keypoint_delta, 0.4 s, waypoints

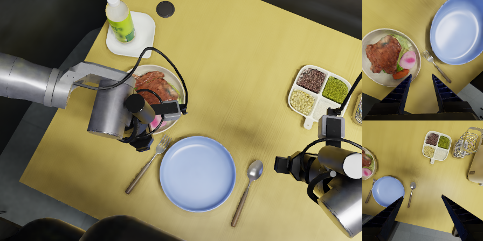R 273 775 75, 4 95 30, 99 0 -14, 102. L -92 914 170, 17 99 0, 24 -4 -97, 57. Camera 1008, 0 98 21, 100 0 0

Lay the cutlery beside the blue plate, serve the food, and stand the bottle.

R500500500496500501505500499 L511497596477498460554494510
